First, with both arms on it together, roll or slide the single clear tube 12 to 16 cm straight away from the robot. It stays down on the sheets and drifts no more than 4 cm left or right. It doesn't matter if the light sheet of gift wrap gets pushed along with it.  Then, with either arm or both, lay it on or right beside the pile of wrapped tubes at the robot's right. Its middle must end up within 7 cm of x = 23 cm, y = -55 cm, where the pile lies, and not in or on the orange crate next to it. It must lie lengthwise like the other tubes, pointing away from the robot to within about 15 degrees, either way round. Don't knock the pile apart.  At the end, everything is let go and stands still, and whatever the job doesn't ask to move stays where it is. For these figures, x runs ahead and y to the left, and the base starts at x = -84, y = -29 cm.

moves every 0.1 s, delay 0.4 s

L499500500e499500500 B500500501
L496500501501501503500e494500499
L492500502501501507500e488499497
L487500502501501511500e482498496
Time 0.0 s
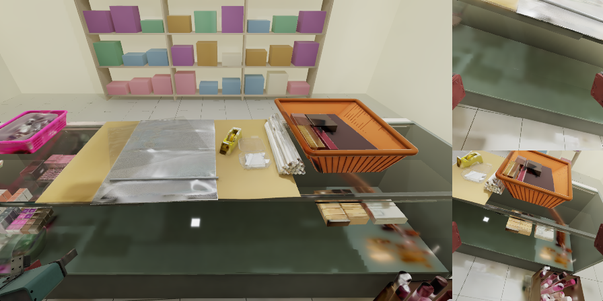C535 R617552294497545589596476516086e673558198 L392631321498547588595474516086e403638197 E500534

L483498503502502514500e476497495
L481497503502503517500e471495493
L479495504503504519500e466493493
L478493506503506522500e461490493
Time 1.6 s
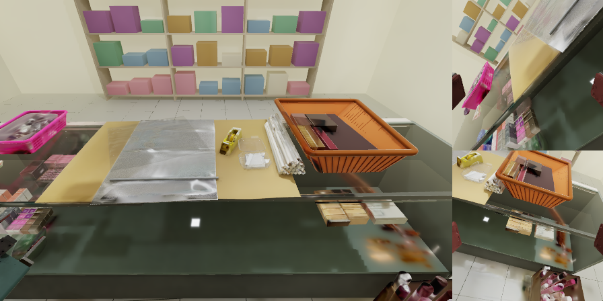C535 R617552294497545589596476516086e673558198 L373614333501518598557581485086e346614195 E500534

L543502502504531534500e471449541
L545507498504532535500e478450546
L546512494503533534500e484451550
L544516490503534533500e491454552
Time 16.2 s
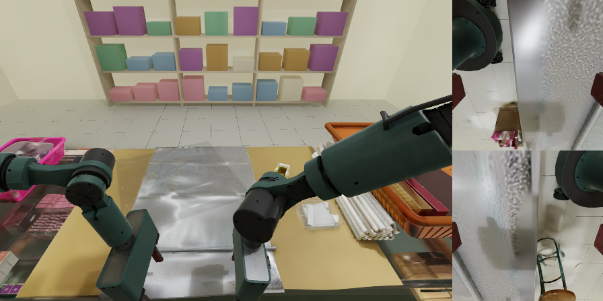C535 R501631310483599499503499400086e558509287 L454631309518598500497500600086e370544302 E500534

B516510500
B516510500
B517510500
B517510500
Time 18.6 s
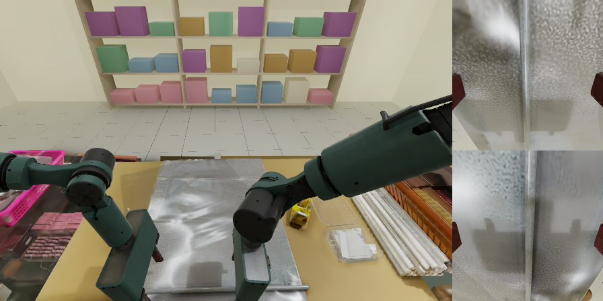C535 R508632310483599499503499400086e566509286 L461631308518598500497500600086e377545300 E499535

E420590
E461548
E495509
hold
hold
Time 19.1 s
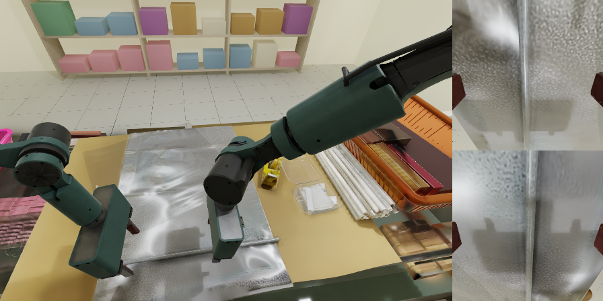C543 R498629309483599497517499401086e558507294 L452629301518598503484500599086e369543282 E491543

R502503500500500500483 L502503500500499500484
R504506500500500500483 L504506500500499500484
R504507500500500500493 L504507500500500500492
R503506500500500500482 L503506500500500500481
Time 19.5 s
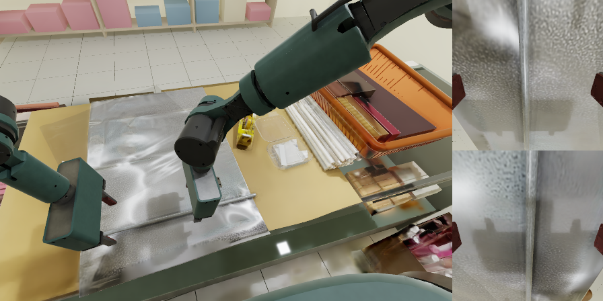C552 R484627306484599495528499404086e546505298 L439627293518598505472500596086e360541264 E484552

R502506500500500500483 L502506500500500500482
R502505501500500500493 L502505500500500500492
R502505501 L502505500
R501503500 L501503499
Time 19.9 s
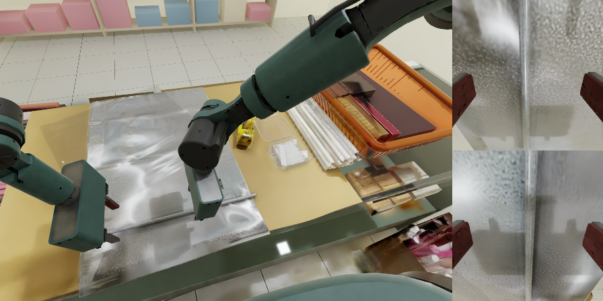C552 R485629306484599495528500404066e546506298 L441629293517598505472500596066e361542265 E484552

R501502500500500500488 L501503499499500500488
R501503500500500500488 L501503500499500500489
R501504500500500500495 L501504500500499500495
R501503500 L501503500
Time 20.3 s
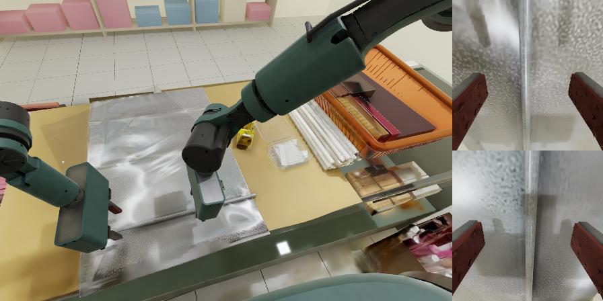C552 R486631306484599495528500404055e546507299 L441631293517598505472500596054e362543266 E484552

R501503500 L501503500
R501503500 L501503500
R501502500 L501502500
R500502500 L501502500
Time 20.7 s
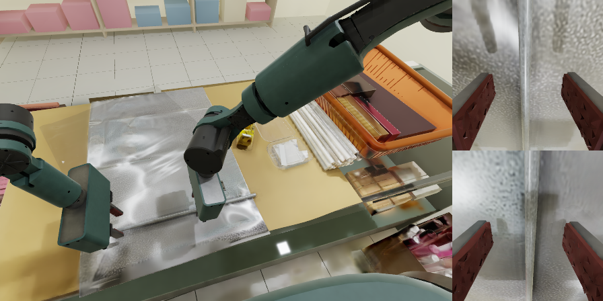C552 R487633306484599495528500404044e545507299 L442632293517598505471501596044e362543266 E484552

R500503500 L501503500
R501503500 L500503500
R501503500 L500503500
R500503500 L500503500
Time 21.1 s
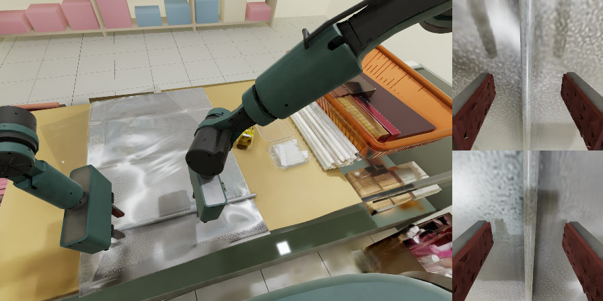C552 R487634306484599495528499404044e545508299 L442633293517598505471501596043e363544267 E484552

R500503500 L501503500
R500503500 L501503500
R500502500 L500502499
hold
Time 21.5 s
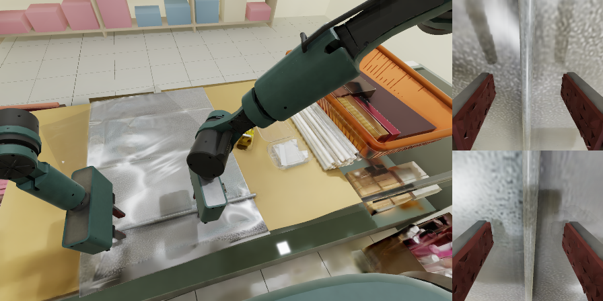C552 R487635306484599495528499404043e545508299 L442635293517598505471501596043e363544267 E484552

hold
hold
hold
R501501500500500500495 L500502500500500500495
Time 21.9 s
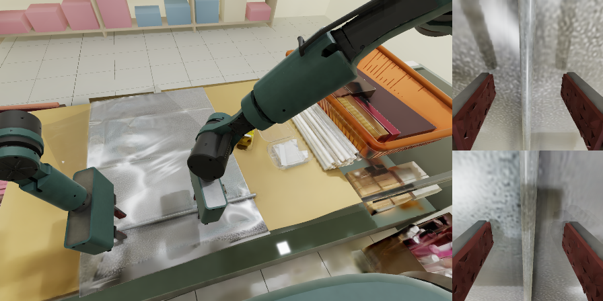C552 R488636306484599495528499404043e544509299 L442635293517598505471501596043e363545267 E484552

R500502500501500500495 L500503500500501500495
R500503500 L500503500
R500503500 L500502500
R500502500500499500490 L500502499500500500490
R500502500500499500491 L500503500500500500490
R500503499 L500503500
R500503499 L500503499
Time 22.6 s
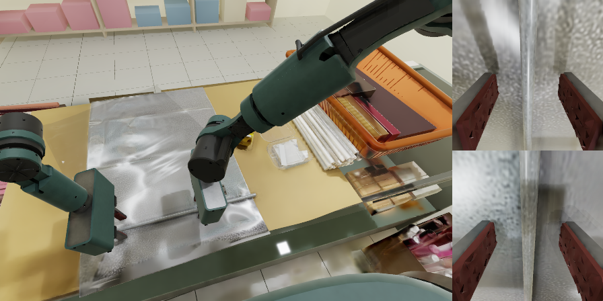C552 R488637306484599496528500404039e544509299 L442636293517598504471501596039e363545267 E484552

R500503500500500500492 L500502500500501500493
R500503500500500500492 L500503500500500500493
R500502500 L500502500
L500501500
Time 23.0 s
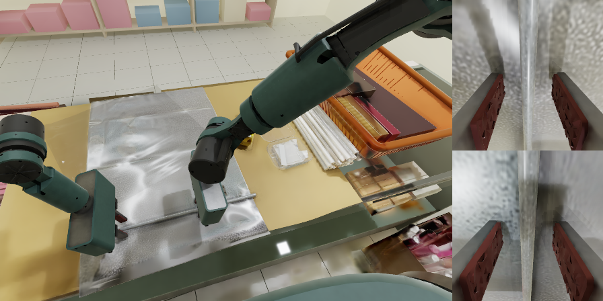C552 R488638306484599495528500404031e543510299 L443638293517598504472501596031e363546267 E484552

R500501500 L500501500
R500501500500500500476 L500501499500501500475
R500501500500500500476 L499500500500500500475
R500500500500500500490 L499500500500500500489
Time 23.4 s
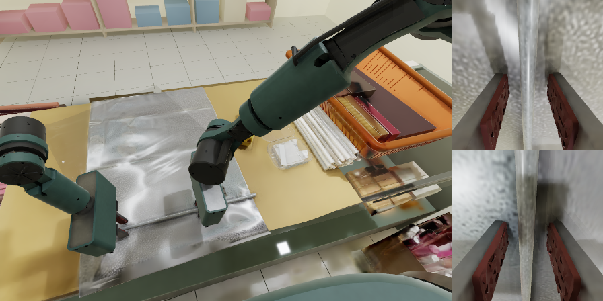C552 R488639306484599495528500404024e543510299 L443638293517598504472501596025e363546268 E484552

R500500500500500500492 L500501500500500500492
R500500500500500500492 L500501499500500500492
R500500500500500500492 L500500500500500500492
hold
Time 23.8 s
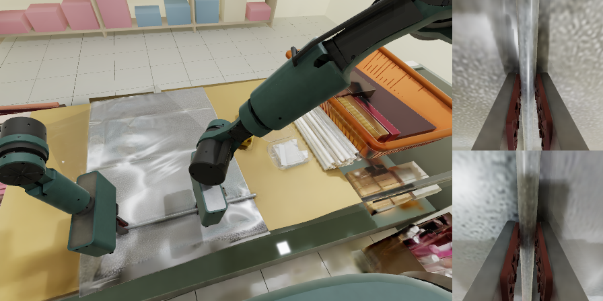C552 R488639306484599495528500404008e543510299 L443639293517598504472501596008e364547268 E484552

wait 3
R499500503 L499500503
R498500505 L498500505
R497500509 L497500509
R497501511 L497500512
R496501513 L497500513
R496500513 L497500513
R498500508 L498500508
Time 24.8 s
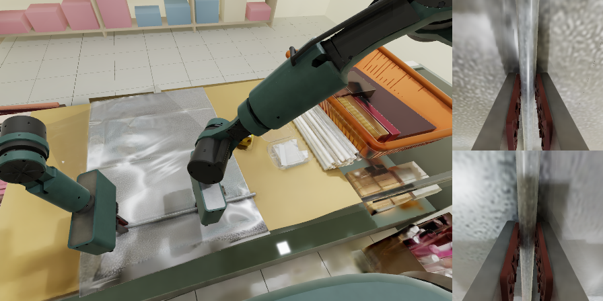C552 R487639307484599495528500404008e543511300 L442639294517598504472501596008e364547268 E484552

R498500508 L498500508
R496500512 L497500512
R497501508 L498501508
R498501507 L498501508
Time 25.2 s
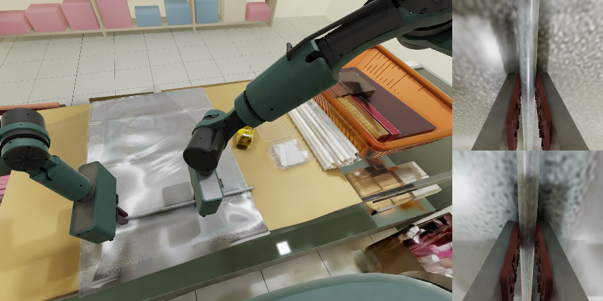C552 R486639312484599496528500404008e544513303 L441639299517598504472501596008e364548268 E484552

R497500511 L497500512
R496500513 L496500514
R496501514 L496500514
R497501507 L498500507
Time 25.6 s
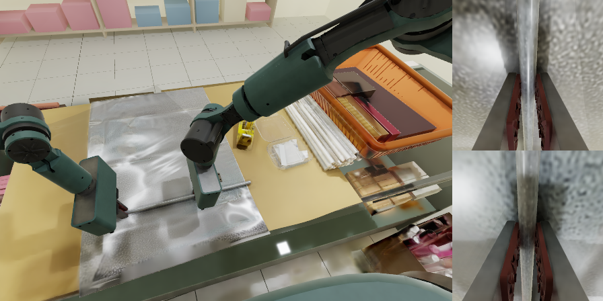C552 R485639316484599496528500404008e545515305 L440639303517598504472501596008e364548268 E484552

R497500507 L498500507
R497500511 L497500512
R496501513 L496500514
R496500513 L496501513
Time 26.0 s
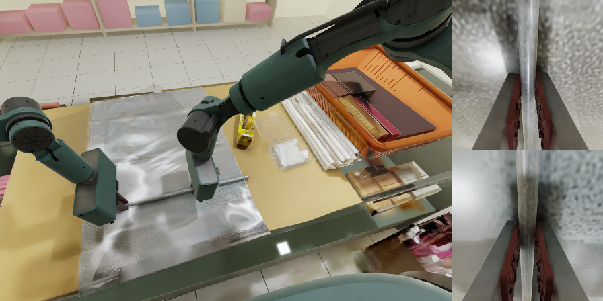C552 R484639321484599496528500404008e545518307 L438639308517598504472501596008e365549269 E484552

R498500508 L498501508
R497501507 L499500508
R496501511 L497500511
R498500507 L498501508
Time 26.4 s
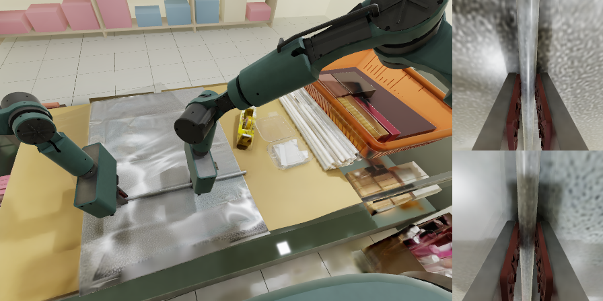C552 R482639326484599496528500404008e546521309 L437639313517598504472501596008e366550269 E484552

R498500508 L498501508
R496500512 L497500511
R496501513 L496500514
R496501513 L496500514
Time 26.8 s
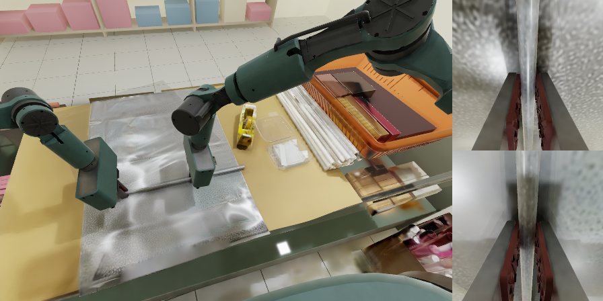C552 R481639330484599496528500404008e546523311 L436639317517598504472501596008e367551270 E484552

R497501507 L498500508
R498501506 L499500506
R497500509 L497501509
R497500509 L497501509
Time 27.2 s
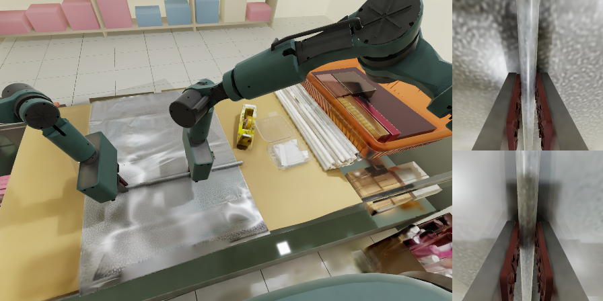C552 R480639335484599496528500404008e546526312 L435639321517598504472501596008e369551271 E484552

R498501506 L499500507
R499501503 L499500504500500500522
L500500501500500500522
L500500500500500500514
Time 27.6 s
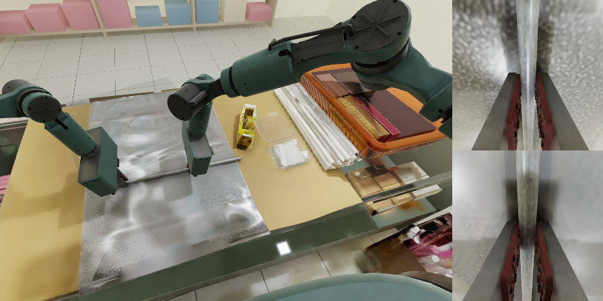C552 R479639338484599496528500404008e545529313 L434639325518598505472501596008e370552272 E484552

hold
hold
hold
R500499498 L500496497
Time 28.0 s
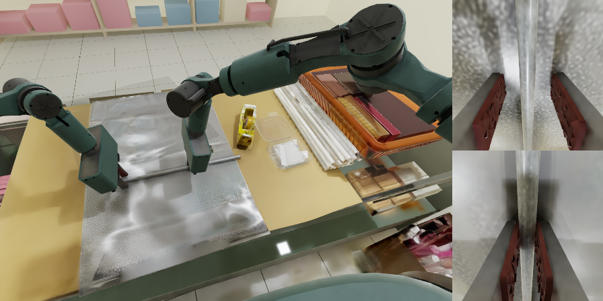C552 R479639340484599495528500404008e545530313 L434639326517598504472501596029e371552272 E484552

R500498497 L500492495
R501497497 L499489495
R501495497 L499487495
R500493497 L499487495
R500493497 L499487496
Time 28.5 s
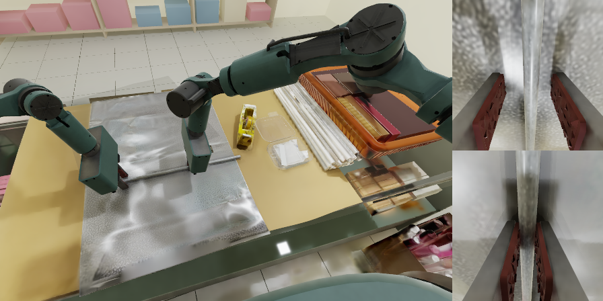C552 R479639339484599495528500404008e545530313 L434638325517598504472501596029e371552272 E484552

R501494498 L500488497
R501492499 L500489496
R500489499 L499489495
R499488499 L499488494
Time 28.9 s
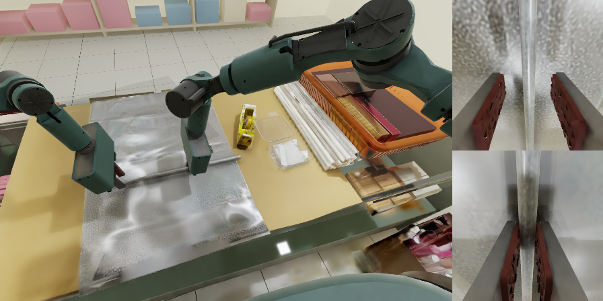C552 R479637337484599495529500404008e545528312 L434633324517598504472501596029e369549271 E484552

R500488500 L499487494
R500488501 L499487495
R500487500 L500488495
R500487500 L500488495
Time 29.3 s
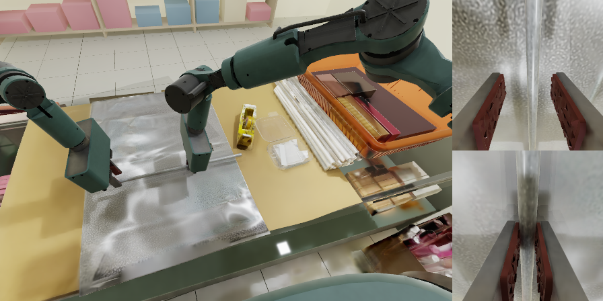C552 R479633337484599495529500404008e546525312 L433628322517598504472500596029e368546270 E484552

R500488500 L499487494
R500488500 L499487495
R500487500 L500488495
R499487500 L500488494
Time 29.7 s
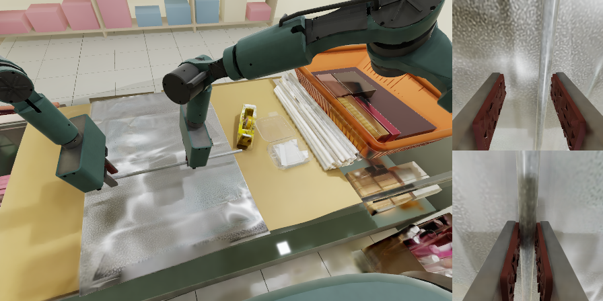C552 R479628337484599495529500404008e547522311 L433623319517598504472500596029e366543269 E484552

R499488501 L499487494
R500488501 L499487495
R500487500 L499488495
R500493500 L500493497
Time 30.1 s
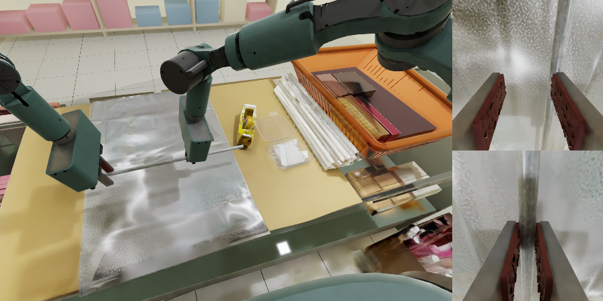C552 R479623337484599495529500404008e548519310 L433618317517598504472500596029e365540267 E484552

L500498499
hold
hold
R503500502500503500492e502498500
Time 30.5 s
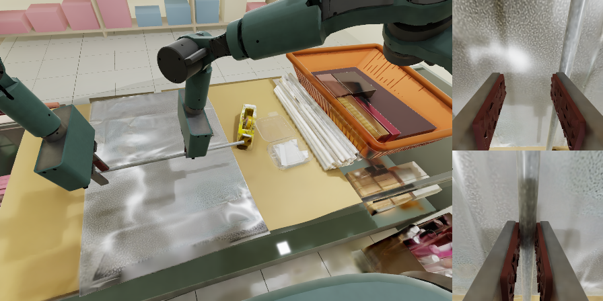C552 R479618337484599495529500404008e549516309 L433613315517598505472500596029e364537266 E484552

R513501508502509499492e504491497
R526501516504517498492e507483492
R540501524505525497492e509476488
R553499531507532497492e511473485
R562496535508536499492e513472483
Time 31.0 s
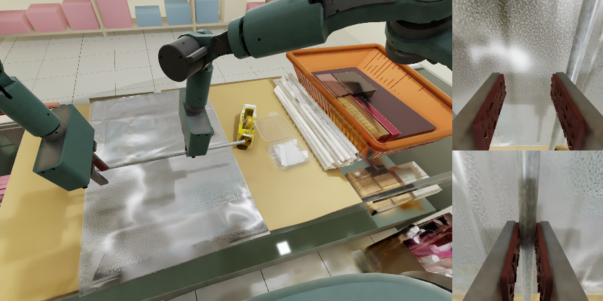C552 R480618338484599496525501403008e550515309 L433613315517598505472500596029e364537266 E484552

R566493534508536500492e514473483
R564490531507534501492e513477484
R553489525506527502492e511482487
R534492515505517502492e507489491
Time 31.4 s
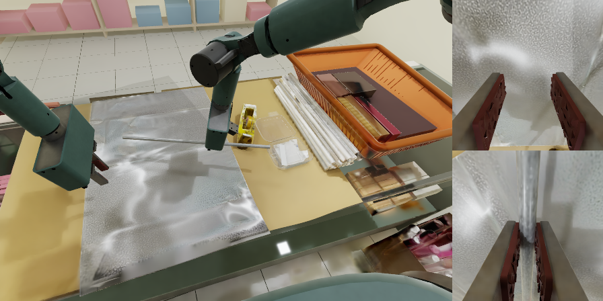C552 R499618348489599510484509402008e553506304 L433613315517598505472500596029e364537266 E484552

R513497505502506501492e503495496
R502500501
hold
hold
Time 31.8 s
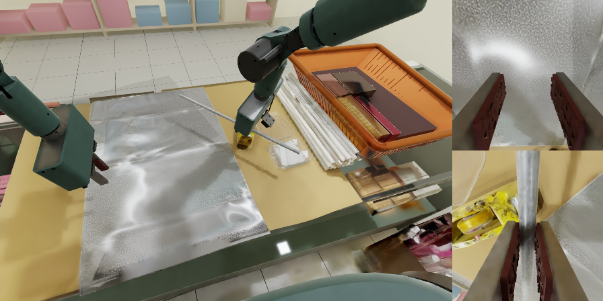C552 R523614359495597523444517419008e558497298 L433613315517598504472500596029e364537266 E484552

hold
R511501507500505498492e499502501
R540503523502516495492e499506505
R574502538504528490492e499510509
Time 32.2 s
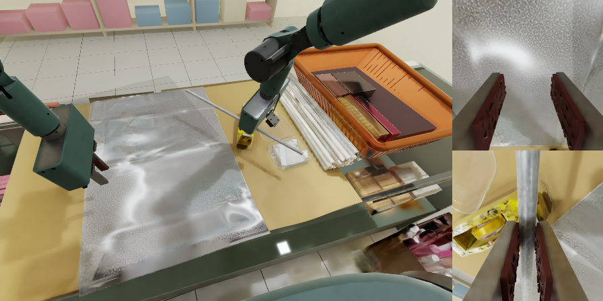C552 R525614360495597524441517421008e559496297 L433613315517598505472500596029e364537266 E484552

R596498544506535488492e500513512
R600491541509536488492e500514513
R587487531509531489492e501512511
R555490518506519492492e501508508
R521496506502507497492e500504503
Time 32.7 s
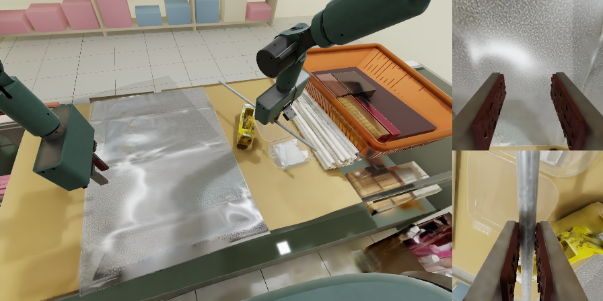C552 R547614371513595527423527443008e558499299 L433613315517598505472500596029e364537266 E484552

R504499501
hold
hold
hold
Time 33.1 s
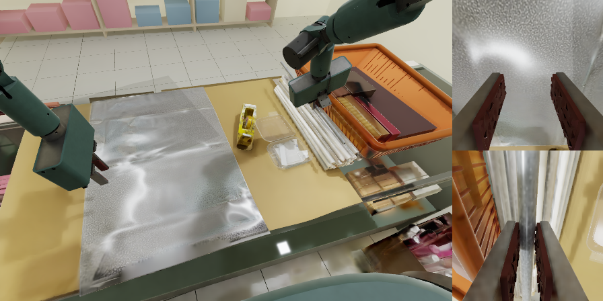C552 R577610381536589528412542478008e559503303 L433613315517598505472500596029e364537266 E484552

R503504501
R507507501499500499492
R506506501
R505505501e515500509
R506506501499500500492e519499511
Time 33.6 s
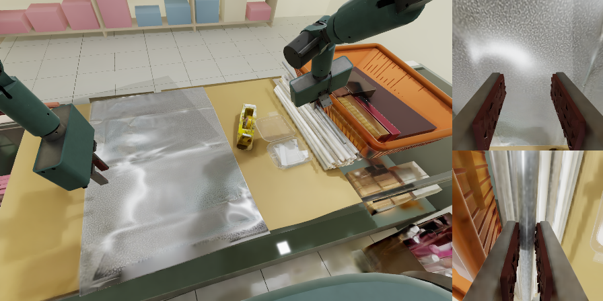C552 R578610382536589528412542478008e559503304 L433613315517598505472500596029e364537266 E484552

R506506501
R503504501
R503504501
R504504501499500500492e509502507
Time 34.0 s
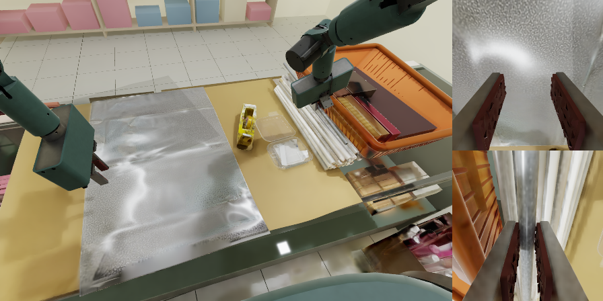C552 R580612382537589527412543478008e562504306 L433613315517598505472500596029e364537266 E484552

R504504501e511502507
R504504501
R502503501499500499492
R501503501
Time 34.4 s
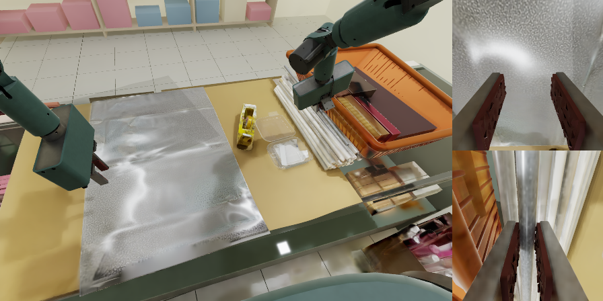C552 R582614383537589526412543477008e565504308 L433613315517598505472500596029e364537266 E484552

R502503501
R503503500
R502503500
R501503501
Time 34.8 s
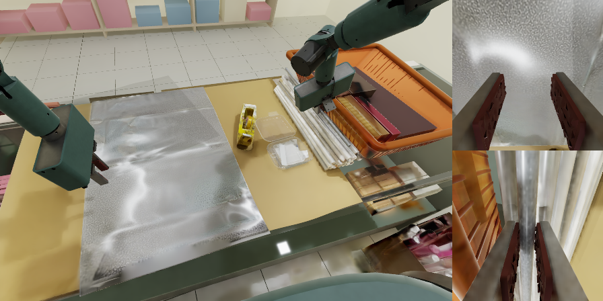C552 R583615383537589525413543477008e567505309 L433613315517598505472500596029e364537266 E484552

R502503501
R502502500
R501502500
R501503501
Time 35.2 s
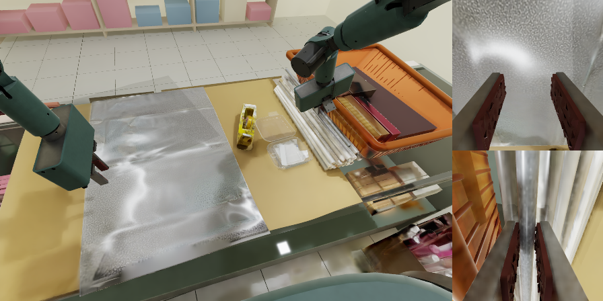C552 R584616383537589525413543477008e567506310 L433613315517598505472500596029e364537266 E484552

R501503501499500500492e505502504
R501503500
R502503500
R502503501
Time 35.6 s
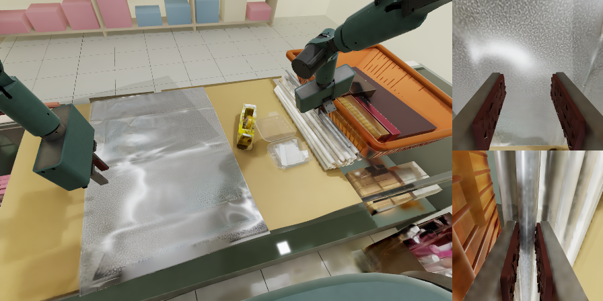C552 R584617383537589525413543477008e568506310 L433613315517598505472500596029e364537266 E484552

R501503501
hold
hold
hold
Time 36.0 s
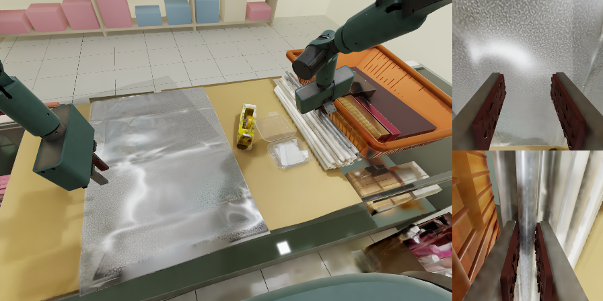C552 R585618383537590524413543476008e569507311 L433613315517598505472500596029e364537266 E484552

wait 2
R500500500500500500514
R500500500500500500511
R500500500500500500505
hold
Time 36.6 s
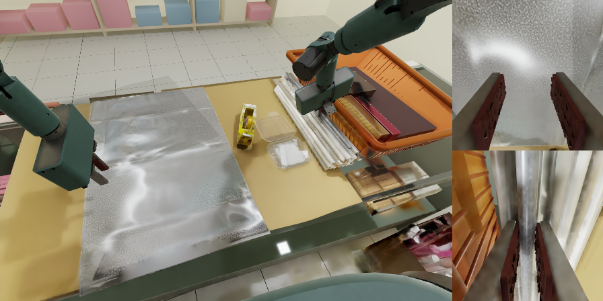C552 R585619383537590524413543476008e569507312 L433613315517598505472500596029e364537266 E484552

hold
hold
hold
R499499499
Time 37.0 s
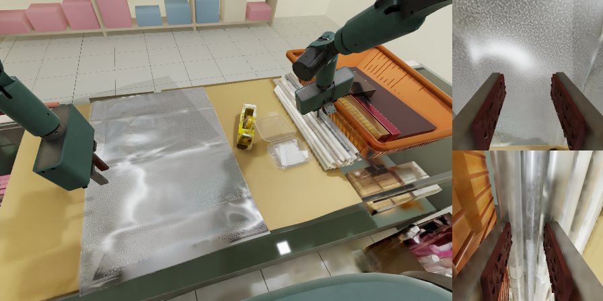C552 R585619383537590524413543476019e569507312 L433613315517598505472500596029e364537266 E484552

R499497499
R497494498
R496491498
R496490497
R495489497
R495488497
R495488497
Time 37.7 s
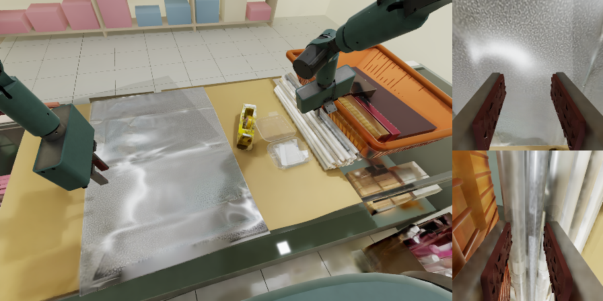C552 R585617383537590524413543476019e569506311 L433613315517598505472500596029e364537266 E484552

R497493498
R499499499
hold
hold
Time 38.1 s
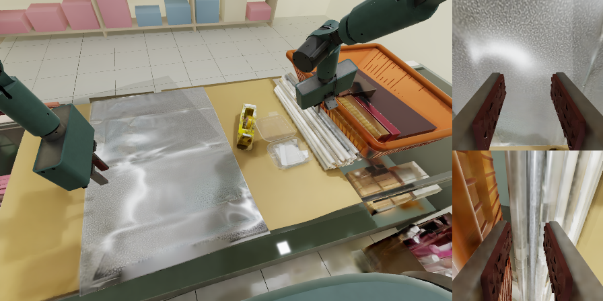C552 R583612382537590524413543477019e569503309 L433613315517598505472500596029e364537266 E484552

hold
R489488492e496492492
R468464474e489475471
R456448459e485465454
R466457463e488472459
R486480483e495488480
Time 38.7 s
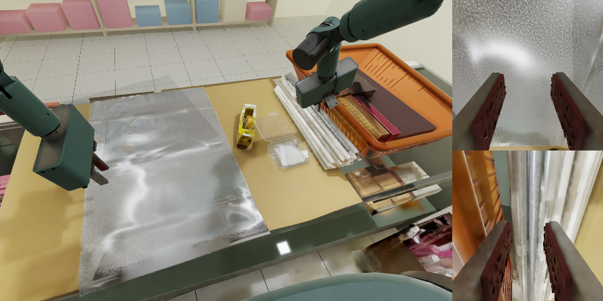C552 R582610381537590524413543476019e568501306 L433613315517598505472500596029e364537266 E484552

R498496497
hold
hold
hold
